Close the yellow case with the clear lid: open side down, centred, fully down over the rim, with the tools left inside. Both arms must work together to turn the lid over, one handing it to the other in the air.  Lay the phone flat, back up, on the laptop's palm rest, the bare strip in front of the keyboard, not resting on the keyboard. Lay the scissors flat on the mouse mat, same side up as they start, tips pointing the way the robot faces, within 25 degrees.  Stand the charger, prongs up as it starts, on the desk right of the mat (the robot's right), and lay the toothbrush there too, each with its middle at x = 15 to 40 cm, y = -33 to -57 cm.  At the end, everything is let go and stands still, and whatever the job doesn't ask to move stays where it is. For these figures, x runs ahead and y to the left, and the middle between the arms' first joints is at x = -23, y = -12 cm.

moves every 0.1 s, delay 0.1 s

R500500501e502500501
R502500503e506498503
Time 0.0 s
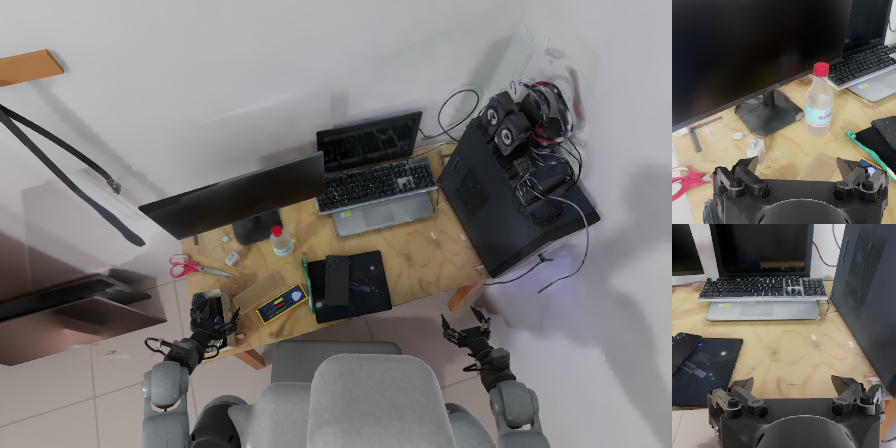C568 R585802306480560577597499526090e598733157 L420799310522558579596503471089e415758165

R504500506e513497507
R506501509500500501500e520495512
R507502513e527492517
R508502516498500501500e532491523
R508502520e536490528
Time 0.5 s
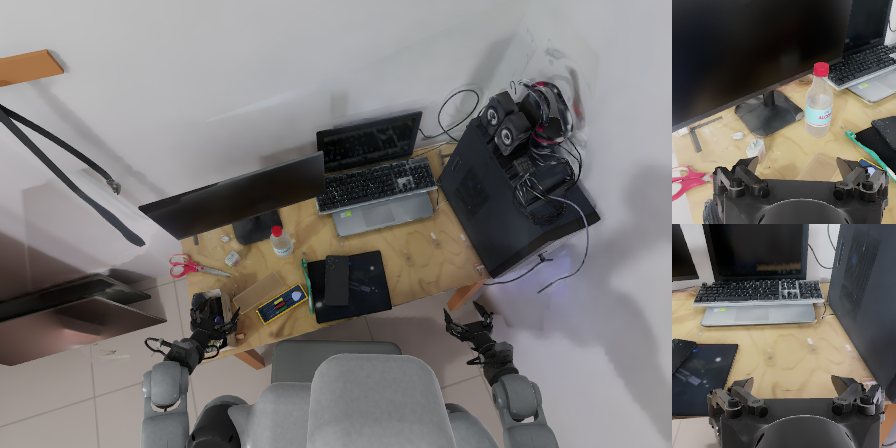C568 R588802311480560578597501525090e607731163 L420799310522558579596503471089e415758165

R508502524499499501500e539488534
R507503528498500501500e541486540
R507503531497500501500e541485547
R503503535497500501500e540484554
R502505539496501501500e538483560
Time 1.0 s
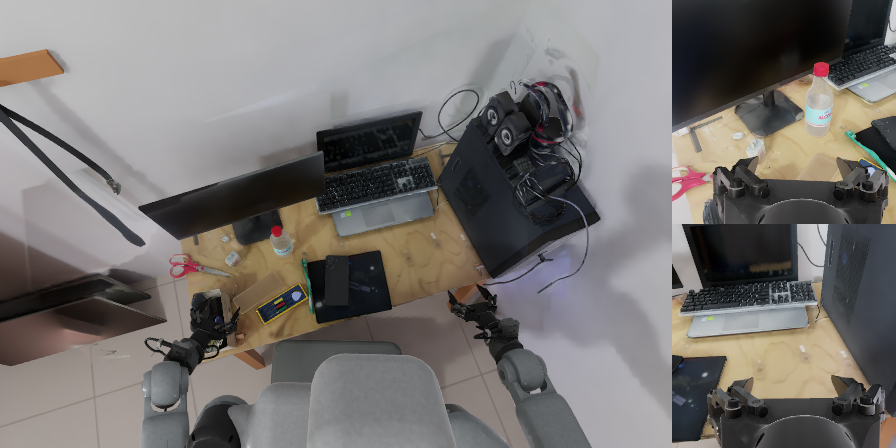C568 R592802324479561576597506522090e625725182 L420799310522558579596503471089e415758165

R496506541495500501500e534483567
R492506544495501500500e529483572
R486507545494501500500e523484577
R478509544494501501500e516485581
R473510544493501500500e508486584
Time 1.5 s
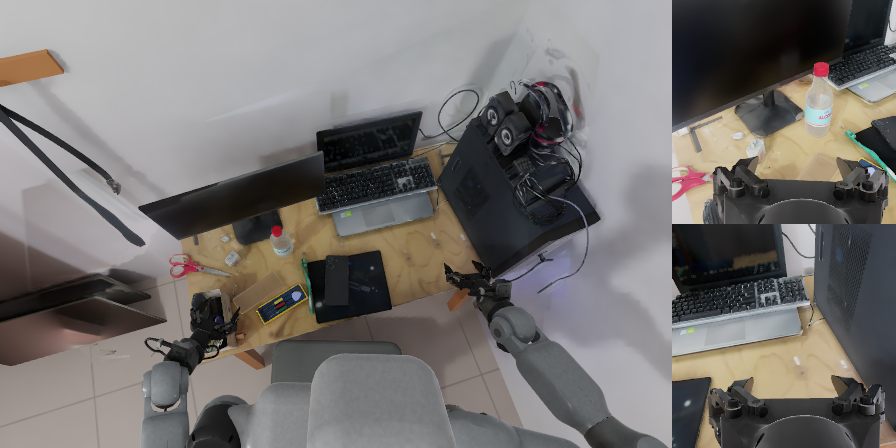C568 R591806345482568571598511514090e639717215 L420799310522558579596503471089e415758165

R465514540491501500500e500488586
R456516537491501500500e492490587
R451515533491501499500e483491585
R445515528491500499500e475493582
R439517519490500499500e468495578
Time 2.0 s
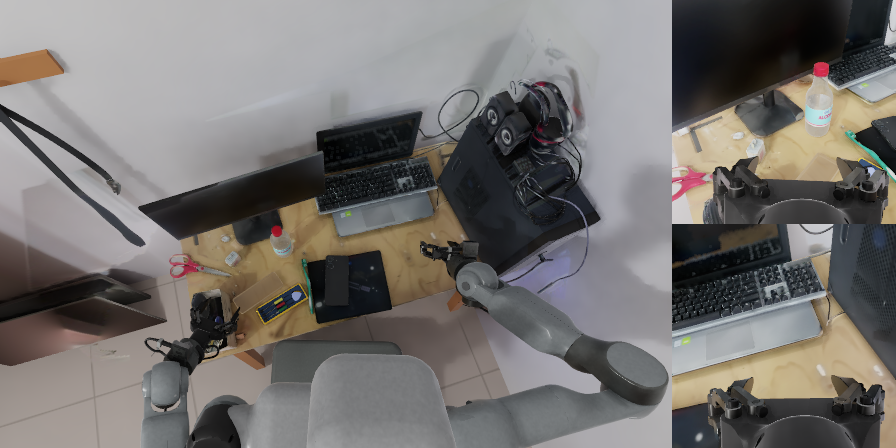C568 R574813363486579560599514505090e637712256 L420799310522558579596503471089e415758165

R436518511489500498500e461498574
R431517503488499498500e456500569
R430517495488499497500e451501563
R430516488488499497500e448502556
R431516480488498497500e447504549
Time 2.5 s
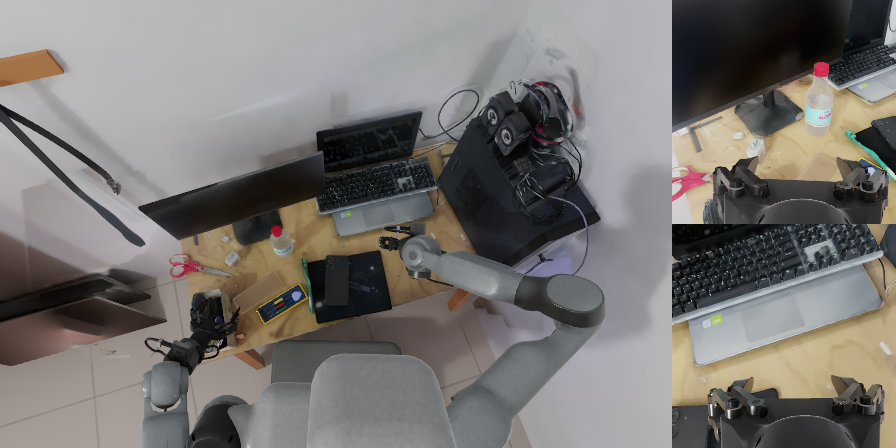C568 R544823365490590541599511499090e618711289 L420799310522558579596503471089e415758165

R435513475489498497500e447504542
R439511470489498497500e449505535
R444509468489498496500e451505529
R450508468490498497500e454505524
R456506469492497497500e460504518
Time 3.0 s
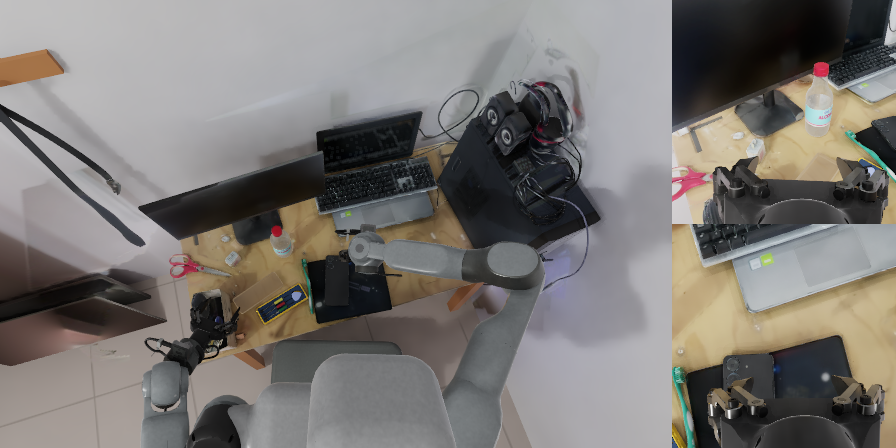C568 R515829351496598521600505497090e594712308 L420799310522558579596503471089e415758165

R465504472493498497500e466504514
R471502476494498498500e472503510
R480501483496498498500e480502506
R488501490e488502504
R494501495e495501501
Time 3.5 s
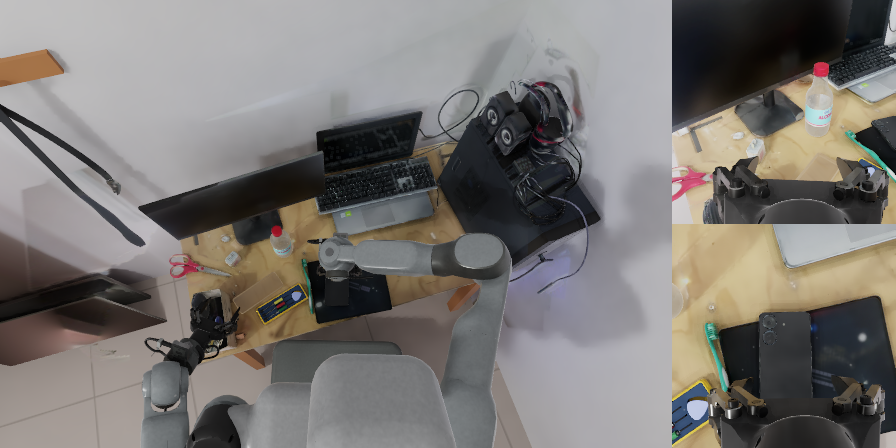C568 R501830339499599511600501500090e580714314 L420799310522558579596503471089e415758165

R499501498
hold
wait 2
R500513500
R499526501
R500535501e500538497
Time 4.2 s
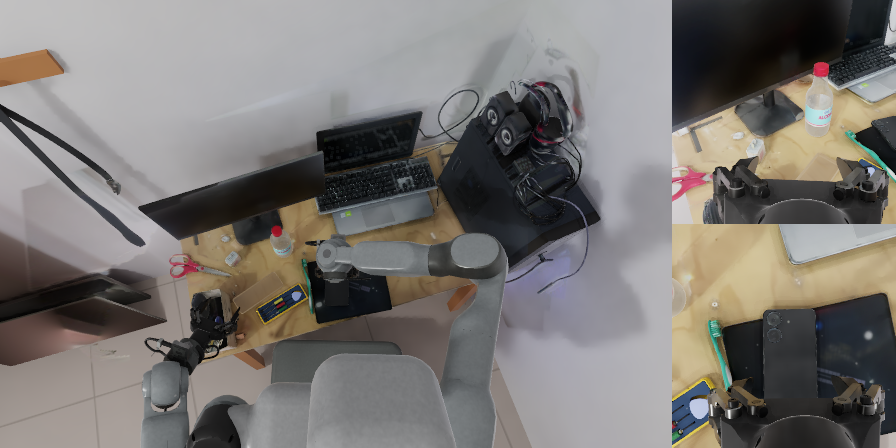C568 R500833339499599511600501500090e578716314 L420799310522558579596503471089e415758165

R500537501e501545494
R499534498
R501527499
R500517501e502526493
R500512500e505528491
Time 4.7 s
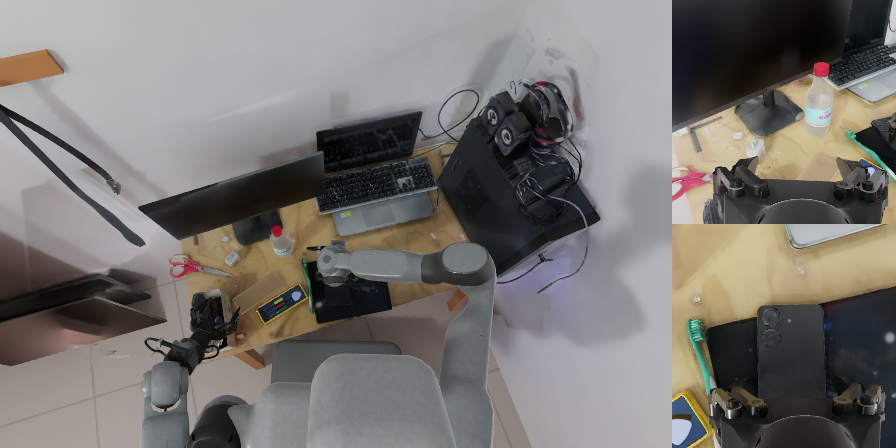C568 R500848340500599511600500501090e577730313 L420799310522558579596503471089e415758165

R499508498499502501460
R501503499499501500460
R501500501500500500460
R501500502500501500460
R501500501500501500460
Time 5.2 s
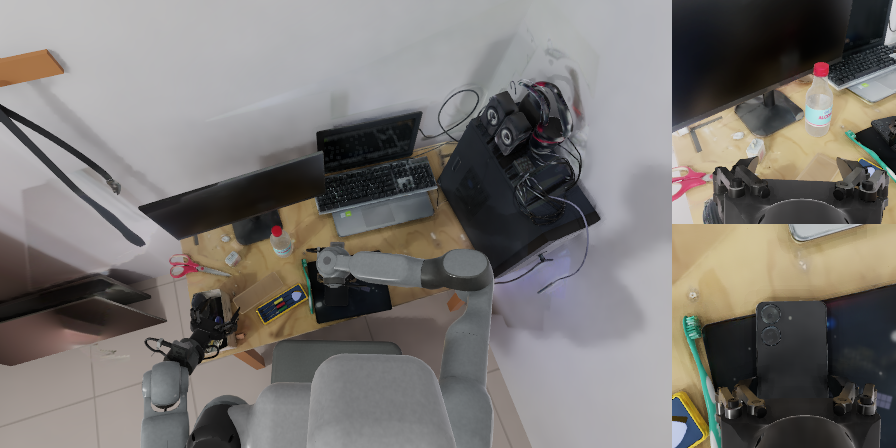C568 R500850340500599510600500500080e579736311 L420799310522558579596503471089e415758165

R501491502
R501481501
R499476502
R498476503e509502496
R499486502e507507496
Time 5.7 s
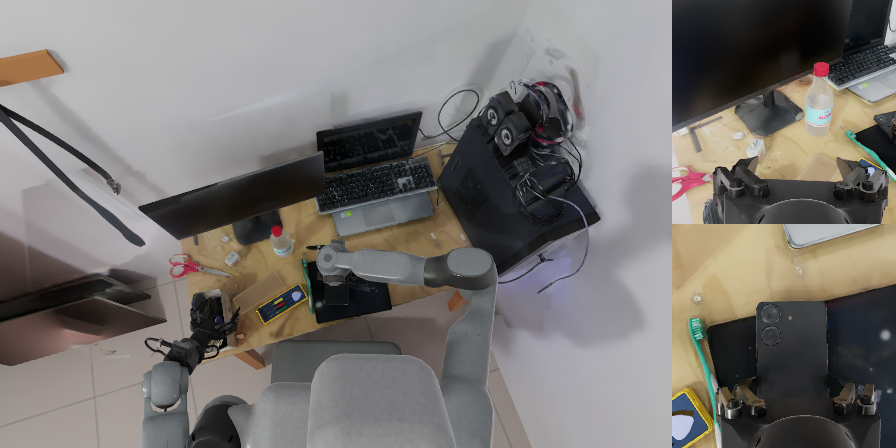C568 R501844340500600510600500499080e580734311 L420799310522558579596503471089e415758165

R497496500
hold
hold
hold
R506498509500506501490
R513497518501512501490
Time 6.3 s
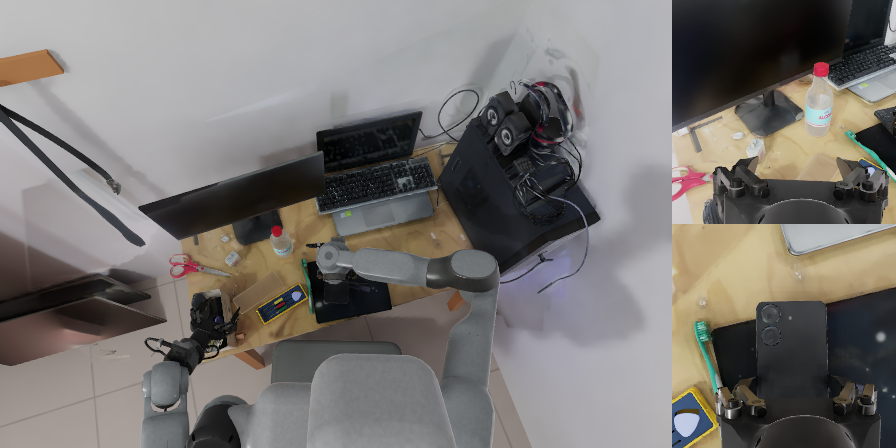C568 R500842341500600510600501498080e582736310 L420799310522558579596503471089e415758165

R524497530501520501490
R528496536501525501490e512510492
R532495540501527501490e511513492
R530497538500527502490
R530497538500527501490
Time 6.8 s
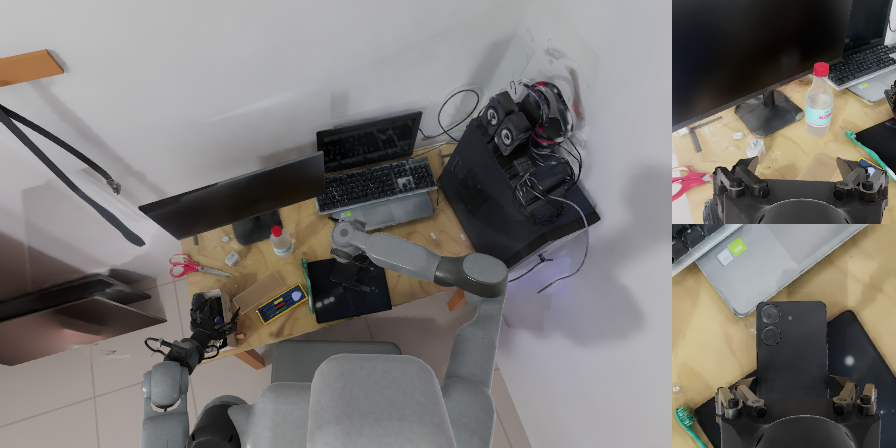C568 R513840356502599512592503460080e586739307 L420799310522558579596503471089e415758165

R531496540501527501490
R529495540501527501490e499513496
R530495539501527501490e495515496
R526497537501527503490
R526496538501527502490
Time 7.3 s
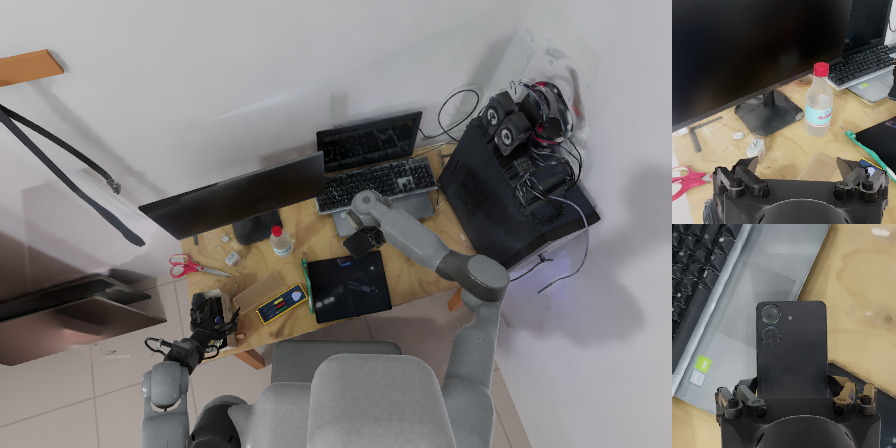C568 R530838376506599511561505421080e585743306 L420799310522558579596503471089e415758165

R525498538501525501490
R522500538501523501490e475508505
R511509531501515501490e470513504
R500519521500509502490
R493524512499504501490
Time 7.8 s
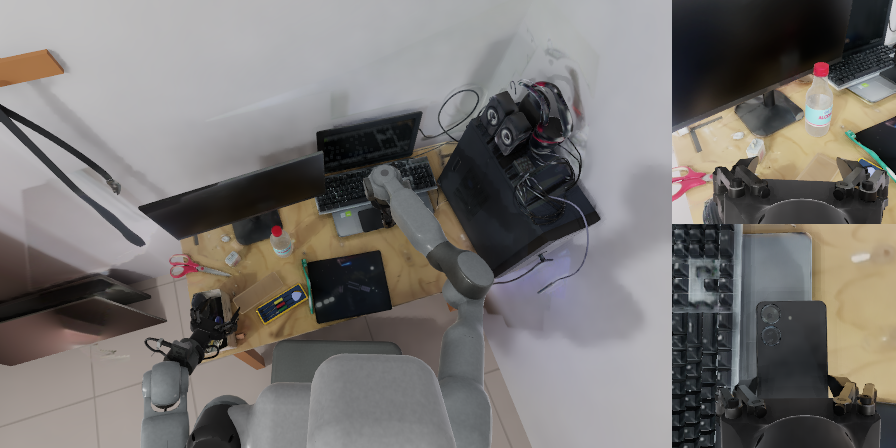C568 R542839393508599511528508404080e576745308 L420799310522558579596503471089e415758165

R493522511
R494512506
R495504501e493505499
R497500500e499505498
R497500499
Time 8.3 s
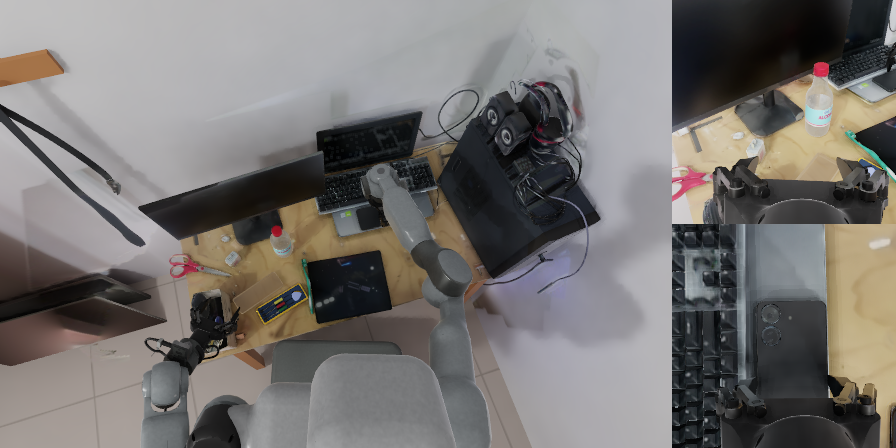C568 R541846397509599510526508404080e565747310 L420799310522558579596503471089e415758165

R498500499
hold
hold
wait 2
R500500500500500500514
R500500501500500500510
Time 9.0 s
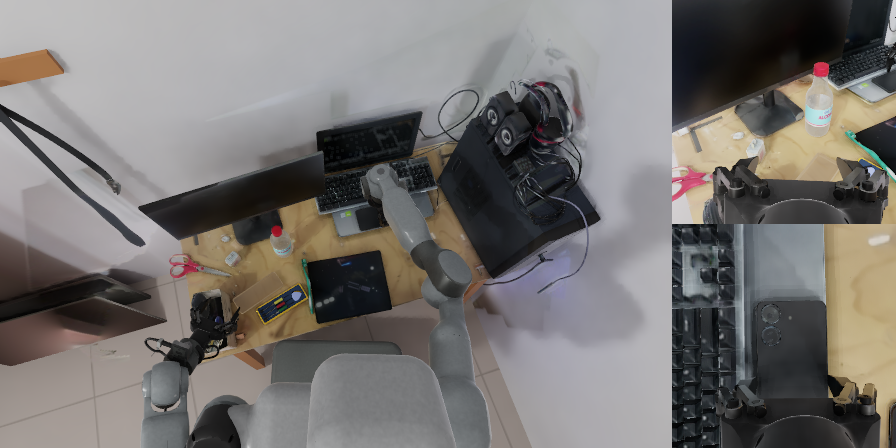C568 R540846397508599510526507404080e565748310 L420799310522558579596503471089e415758165

R500500500500500500509
hold
hold
hold
hold
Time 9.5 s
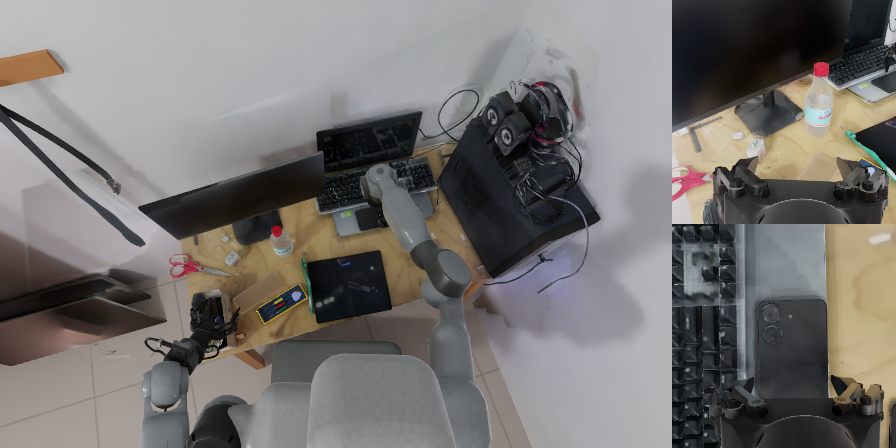C568 R540846397508599510526507404089e566748309 L420799310522558579596503471089e415758165

R501488500
R501475500
R491469490502493500460
R482471477503486499460
R476485463503480498460
R473497456503478498463
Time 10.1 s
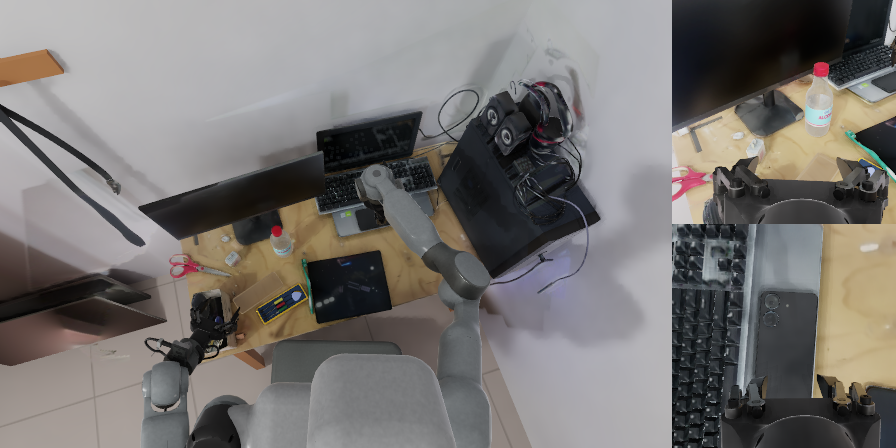C568 R535834391508599513538509408053e576747308 L420799310522558579596503471089e415758165

R471502452503478497475
R471501452503478497488
R469500452502477498500
R470500452502477497500e513488500
R470500452503477497500e509483504
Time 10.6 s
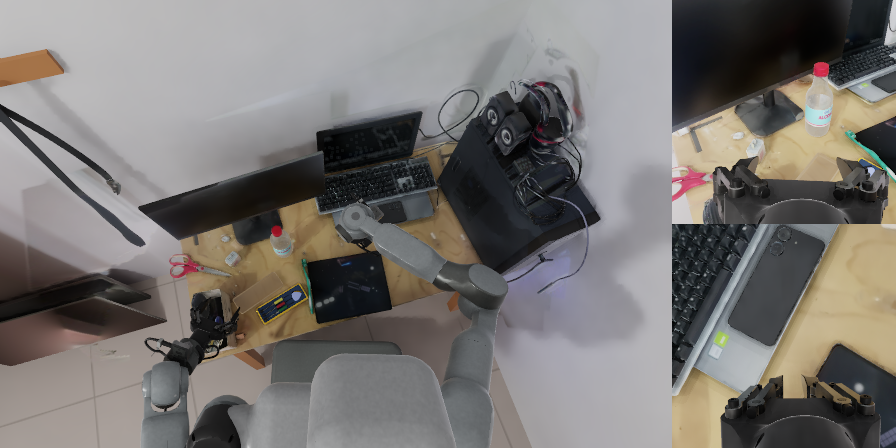C568 R519834368505598521571511431023e587749303 L420799310522558579596503471089e415758165

R471497454504477497500
R470497455503477497500
R469499453502477497500e494485509
R467498452503477498500e489480513
R467496453504476497500
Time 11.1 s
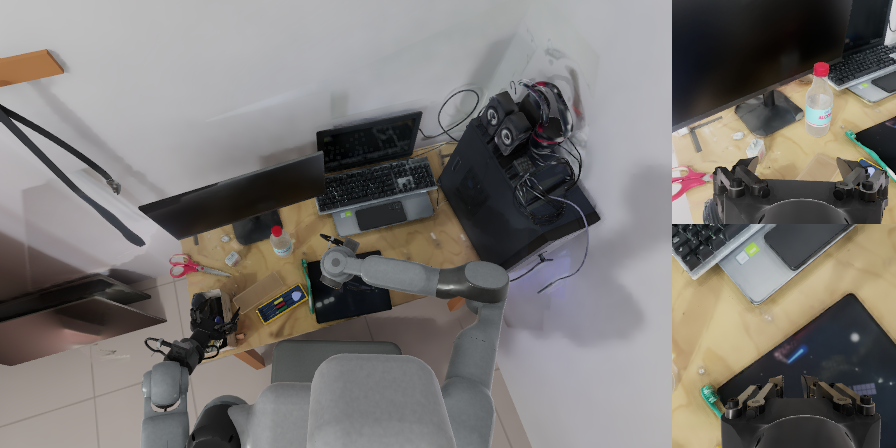C568 R503833345500596528593510465023e587743305 L420799310522558579596503471089e415758165

R467497453503476497500
R466498452502477497500
R467498453503478498500e469481516
R467498453503478498500e465477517
R476497465503481497500
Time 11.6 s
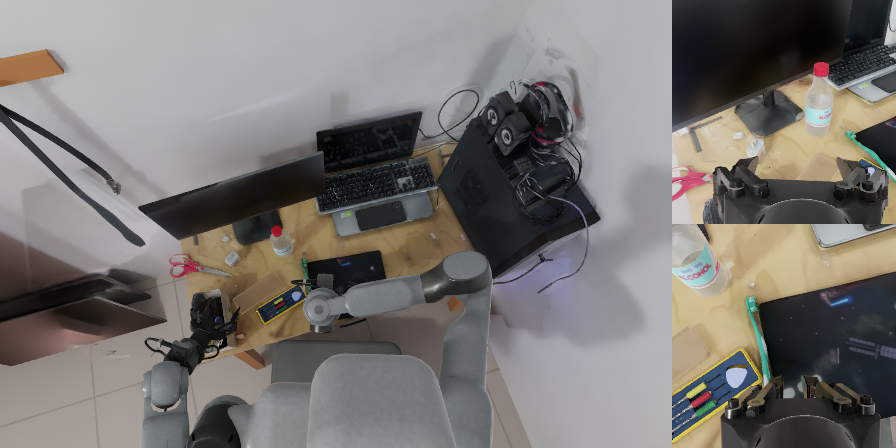C568 R486832322493595532600506504023e577738311 L420799310522558579596503471089e415758165

R480498474502486498500
R490500486501493499500
R496500494e494494502
Re498494502
hold
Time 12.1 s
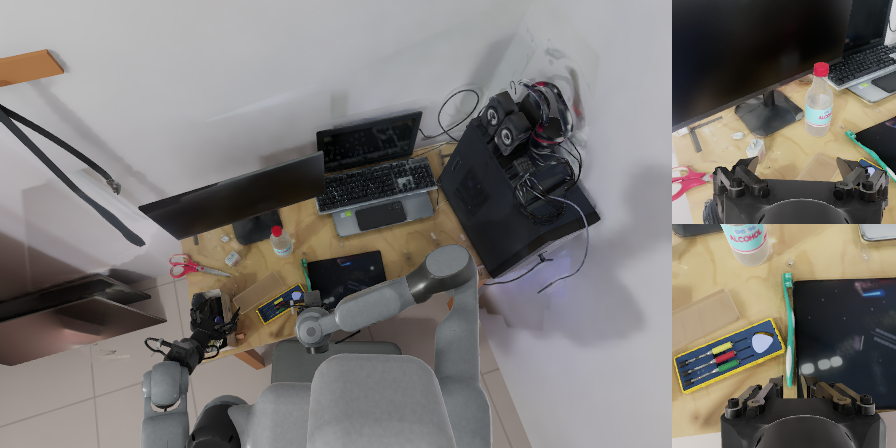C568 R480831314490594533598504520023e569734314 L420799310522558579596503471089e415758165

R499500498
R499500498
hold
hold
hold
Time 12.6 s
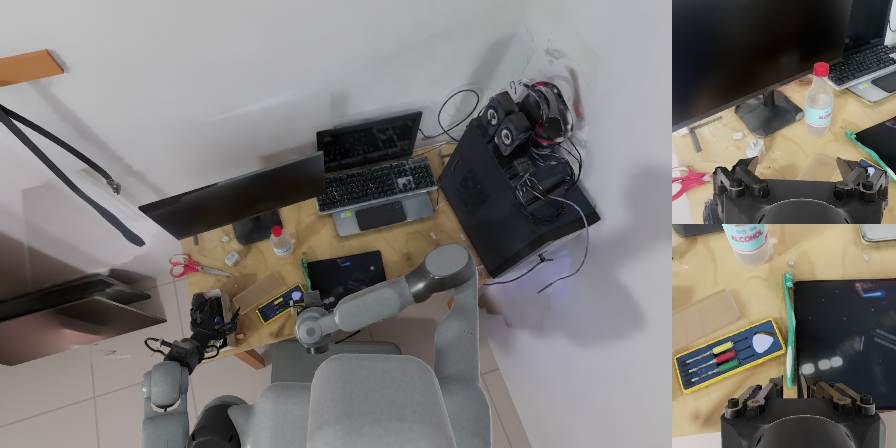C568 R480831314490594533598504520023e568734314 L420799310522558579596503471089e415758165

hold
R499511503
R498521507
R499529510
R498532510
R498531510499501500500
R498530509
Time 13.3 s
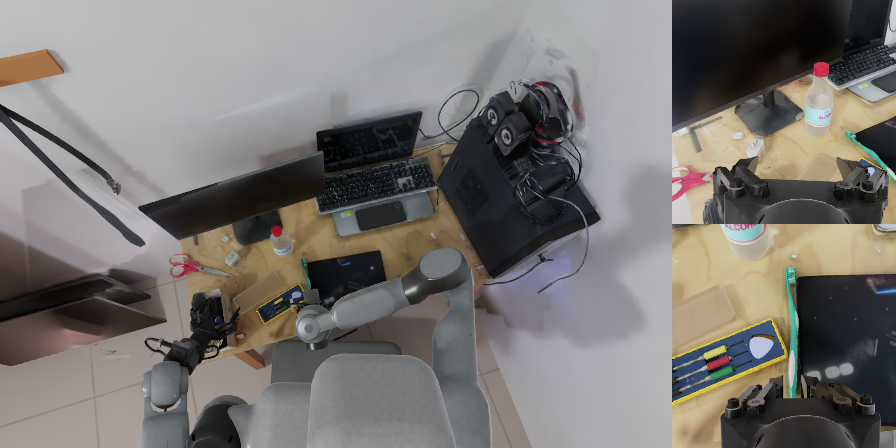C568 R478842318489594533598504520023e567738313 L420799310522558579596503471089e415758165

R500521507
R500513503
R499506501500500499477e500510496
R500503501500501499477e501508497
R500502499500501500488
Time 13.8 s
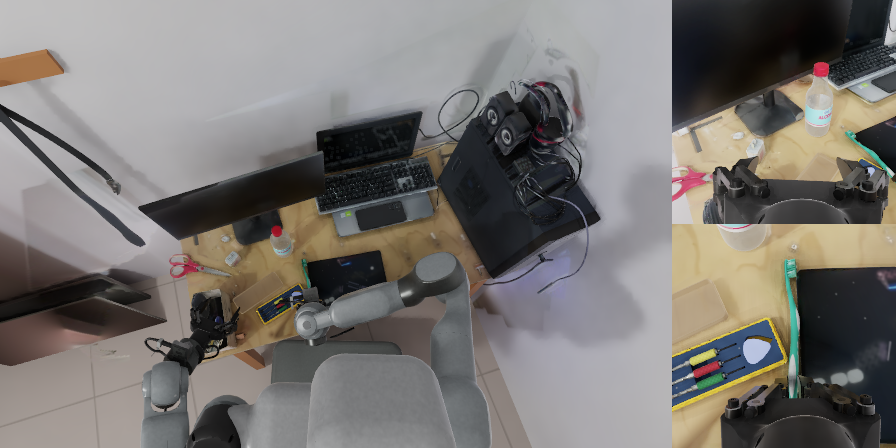C568 R478850320490594532598504520011e565743312 L420799310522558579596503471089e415758165

R501501500500500500492
R501501500500500500492
R501501500500500500492
R501491500
R501482500
R500477502
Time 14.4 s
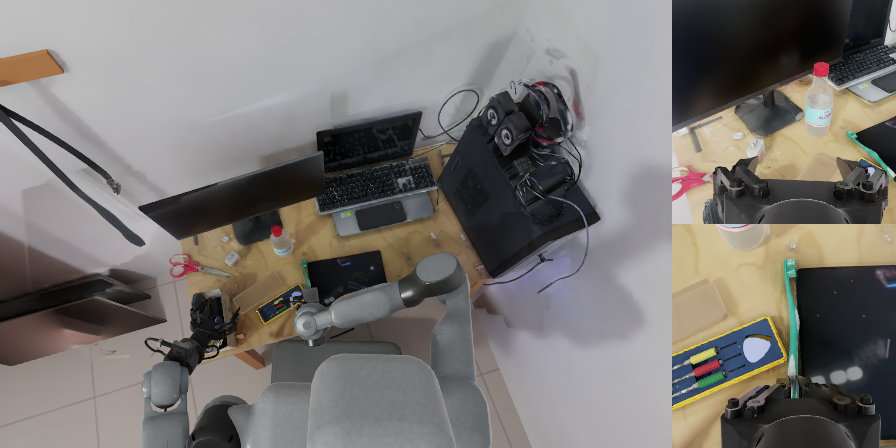C568 R478848319490594532598504519009e566743311 L420799310522558579596503471089e415758165

R500477503
R500486502
R499494502
hold
hold
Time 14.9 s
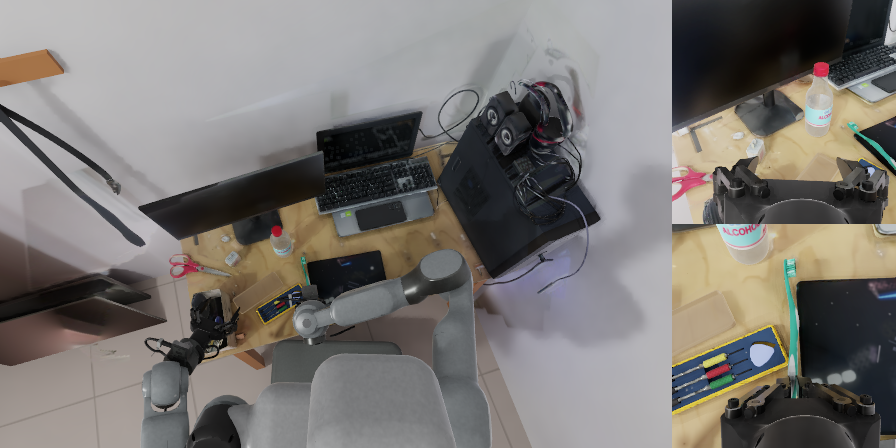C568 R478842320490594532598504519009e568739312 L420799310522558579596503471089e415758165

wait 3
R513500503
R525500506
R542500511
R551499514501502500492
R558499516
R559499515
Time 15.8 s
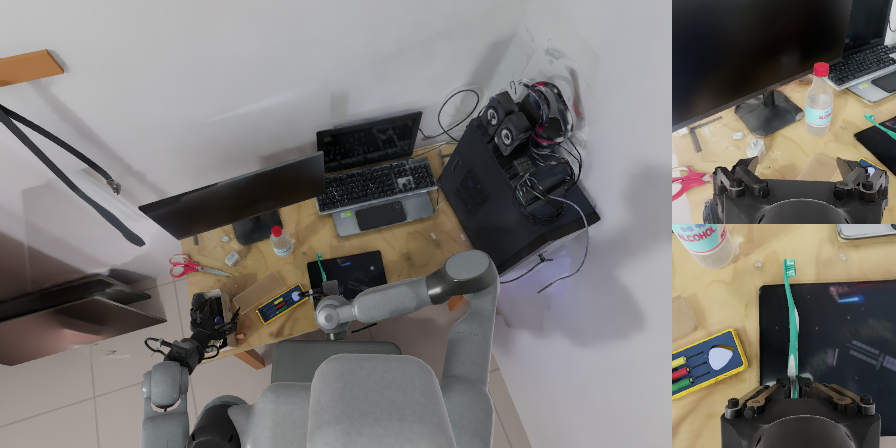C568 R494841324489594533598504519009e583734309 L420799310522558579596503471089e415758165

R560498515500502499492
R560498516500503499492
R559498516
R559498515
R560498515500503500492
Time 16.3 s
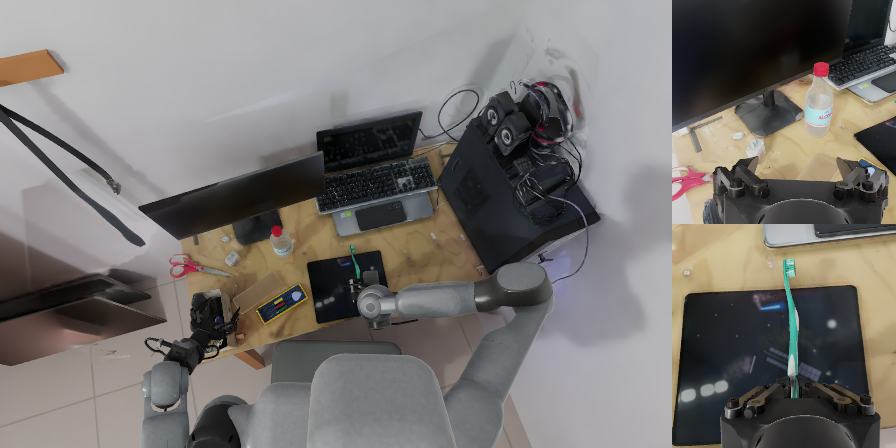C568 R522840330490594532598504518009e607725298 L420799310522558579596503471089e415758165

R560498516501503500492
R560498516501503499492
R560499514
R560498516
R561499516501503500492
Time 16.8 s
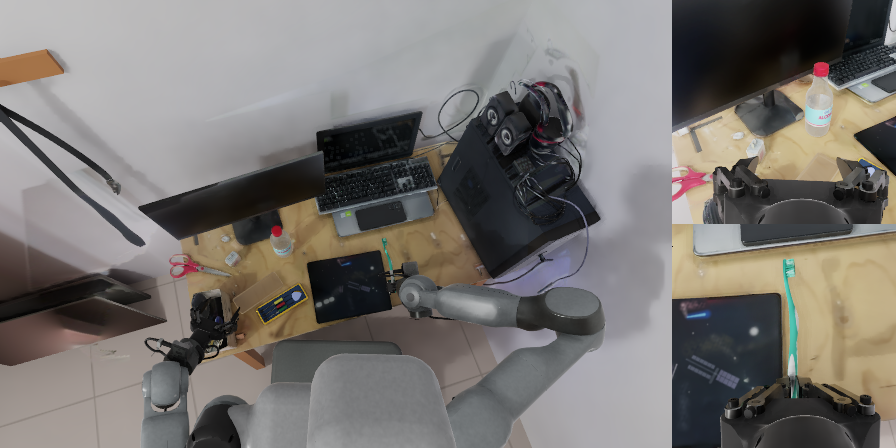C568 R549840336490594532598504517009e625718281 L420799310522558579596503471089e415758165

R559501515501504500492
R558504514500503499492
R547508511
R538511509
R529516505
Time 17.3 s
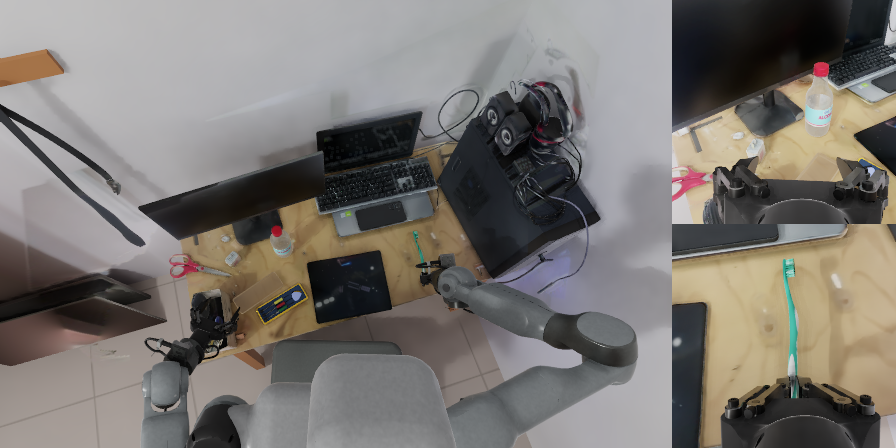C568 R575841343491594533599504515009e633715267 L420799310522558579596503471089e415758165

R527519504
R524520502
R521519502
R513512500
R505506499
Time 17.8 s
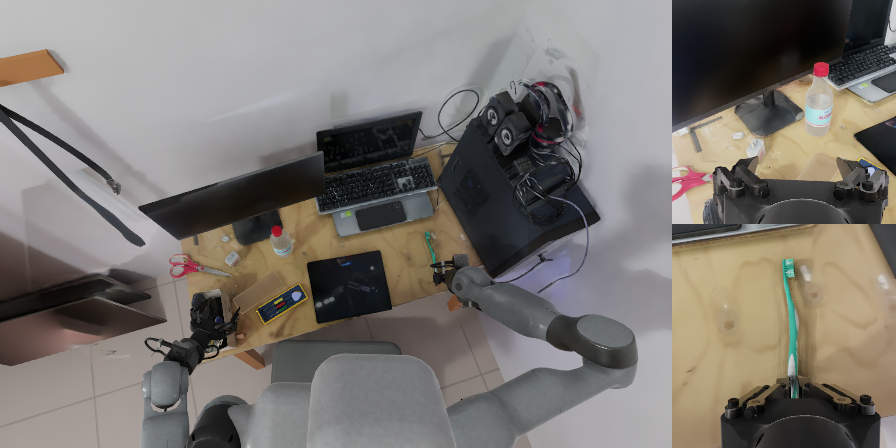C568 R586849345492594533599504514009e634716266 L420799310522558579596503471089e415758166

R499502499
hold
hold
R499501500500500500520 L496507508499502500468
R499501500500500500520 L493514516497504501468
R500487499501500500516 L487524525495506502478
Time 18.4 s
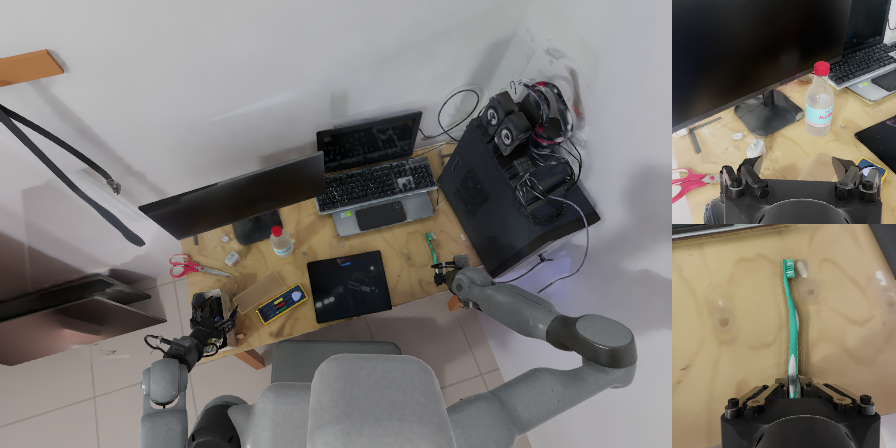C568 R586850344492594533599504514017e634716265 L419800312523559578595503469071e411759169

R501473498501500500505 L485530531494507502495e444500544
R502457492506495502540 L481534534493507503500e441494550
R504448485511490504540 L481536534493507503500
R509449470514487506540 L481535535493507503500
R511452464517485506528 L481535535493507503500e458487559
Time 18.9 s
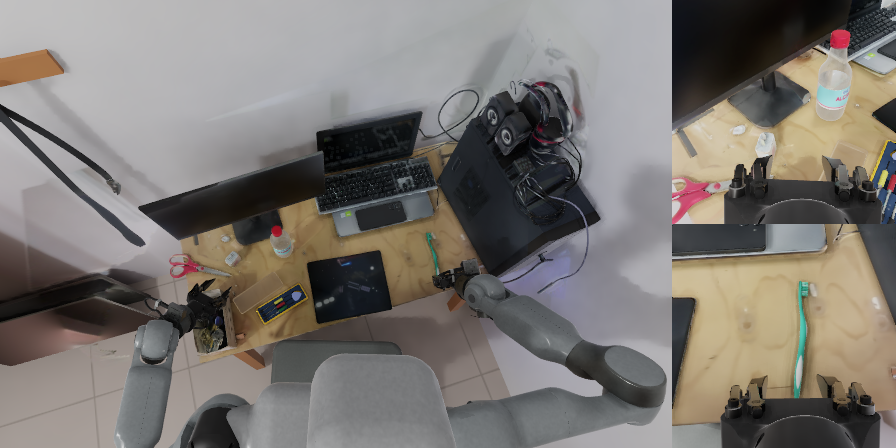C568 R585833339484590541596504529064e639713245 L412815329530568567590504456058e387759192

R514455461518486506516 L481533534493507503500e462482559
R514456462517486507506 L479534531493507503500
R515466470513490505500 L484527525494505502500
R515476477510494503500 L486520519496503502500
R507487488505497502500 L494510509e494494518
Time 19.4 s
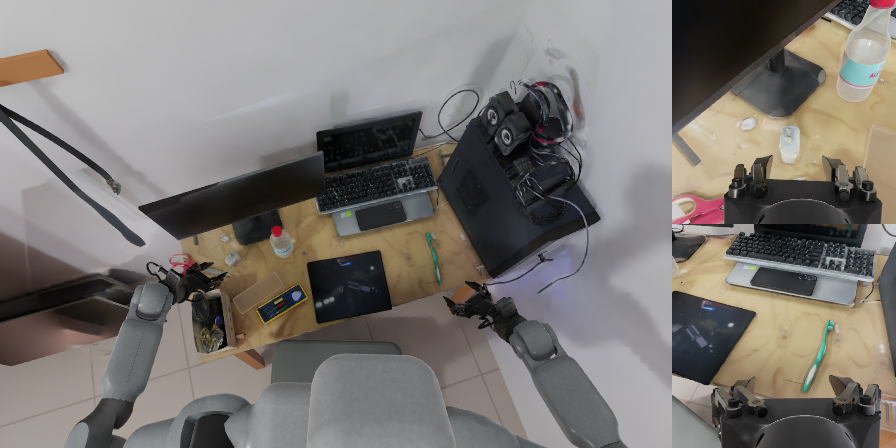C568 R588811323461573557583501556085e636716199 L404830344535575556584502445058e373754218

R506498495 L497504502e495493507
R502500499
hold
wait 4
L503508508500502500500
L508517515499504500500
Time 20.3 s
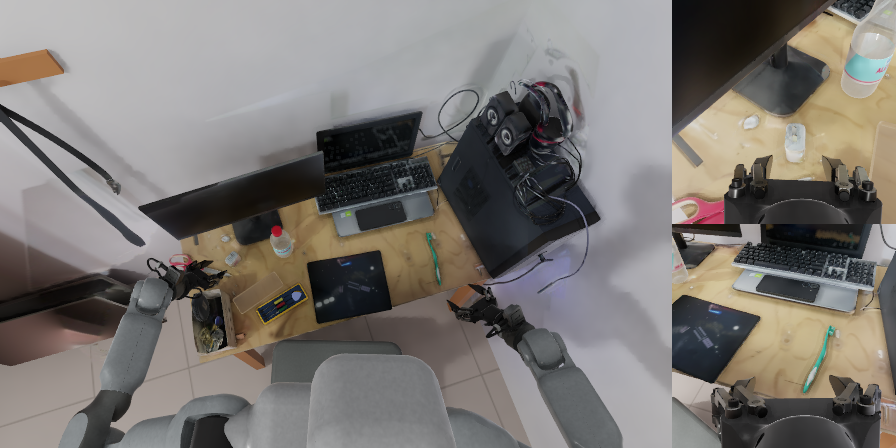C568 R590809320460571558582500557085e634716193 L403832346535576555583502444058e372754223

L511523518499503500500
L513526519
L513525516
L512523514e510514518
L508516510e505507514
